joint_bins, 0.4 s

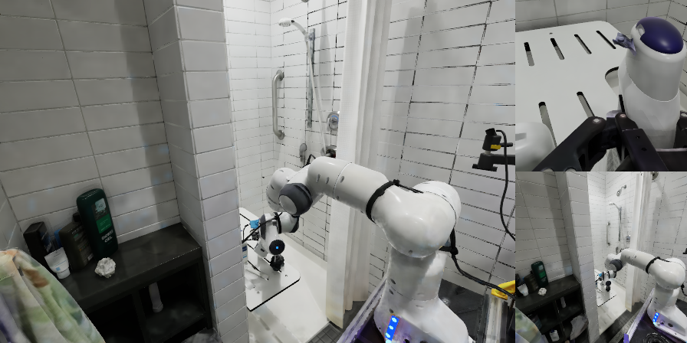R joints 0 81 -17 -71 -144 144 -4, 762 -242 -147, 78 -51 -36, -54 -84 2, 29. Camera -84 602 639, 67 -66 -34, -71 -70 -4

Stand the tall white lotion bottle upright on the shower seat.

128 130 128 130 129 129 127 0
